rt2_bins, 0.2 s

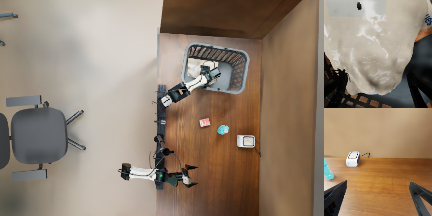R 248 -247 185, 100 7 -6, 7 -100 -3, 104. L 294 482 85, 3 29 -96, -13 -95 -29, 100. Camera -56 186 2009, 3 2 -100, 100 3 3

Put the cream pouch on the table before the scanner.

0 128 128 128 128 128 128 1 128 128 123 128 128 128 12
